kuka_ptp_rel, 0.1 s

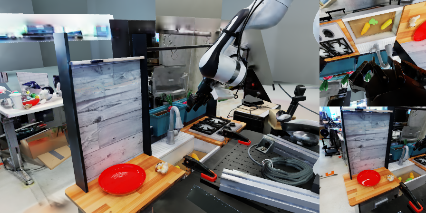R joints -59 43 33 -129 2 189 -33, 580 -219 316, 51 8 -86, 8 99 14, 50. Camera 34 590 635, 65 -70 -30, -73 -68 0

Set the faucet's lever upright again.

PTP_REL {A1 -3.78, A2 5.97, A3 2.14, A4 3.25, A5 -4.00, A6 -1.82, A7 -3.92}
